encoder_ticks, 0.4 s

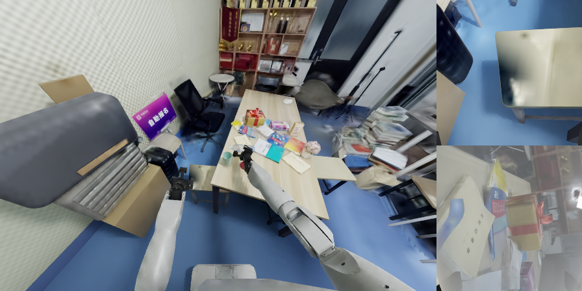R joints -31 -13 34 49 43 -12 -13, 840 -160 164, 99 3 -17, 17 -24 96, 65. L joints -7 9 -1 -98 0 41 1, 587 278 129, 77 5 -64, -4 -99 -13, 89. Torso joints -170. Base. Camera 156 59 875, 71 -1 -70, 0 -100 1
1701,1904,2439,2606,2538,1912,1902,65,1972,2145,2042,935,2049,2514,2058,89,-170,0,0,2048

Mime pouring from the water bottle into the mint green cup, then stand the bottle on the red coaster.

1755,1941,2329,2621,2384,1999,1895,50,1972,2145,2042,935,2049,2514,2058,89,-170,0,0,2048
